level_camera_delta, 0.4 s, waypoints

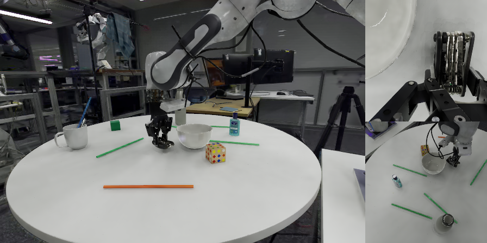R -96 261 705, 1 100 0, -60 0 -80, 43. Camera 299, 0 24 97, 100 2 0

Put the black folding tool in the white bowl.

R541392511500499501460
